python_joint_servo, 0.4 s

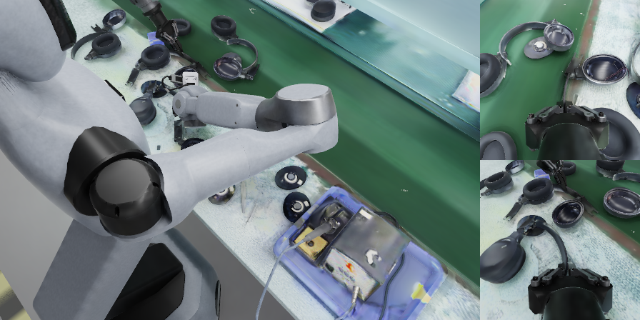R joints -155 -77 90 107 113 -11 30, 370 184 26, 28 55 -79, 82 -57 -11, 7. L joints 146 32 -73 -56 -59 -12 56, 536 410 22, 16 -51 -85, -95 -30 0, 4. Camera -58 -512 971, 38 39 -84, 72 -70 0
right.servo_j([-2.702, -1.336, 1.577, 1.873, 1.965, -0.190, 0.526])
right.gripper.move(0.007)
left.servo_j([2.552, 0.562, -1.283, -0.982, -1.034, -0.210, 0.984])
left.gripper.move(0.004)

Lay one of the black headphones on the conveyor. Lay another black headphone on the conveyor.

right.servo_j([-2.554, -1.267, 1.681, 1.983, 2.109, -0.283, 0.568])
right.gripper.move(0.001)
left.servo_j([2.452, 0.521, -1.278, -1.046, -1.003, -0.140, 1.022])
left.gripper.move(0.000)
